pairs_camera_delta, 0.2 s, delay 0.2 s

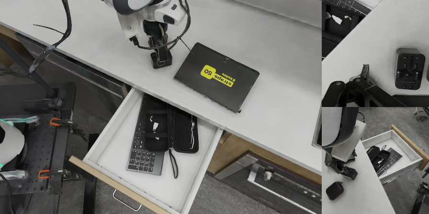R -14 -180 727, 2 50 86, -31 -82 48, 81. Camera 658, -1 -44 -90

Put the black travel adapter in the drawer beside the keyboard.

position x=+19 y=-29 z=+25 rotation rx=+3.8 ry=-0.2 rz=+1.2
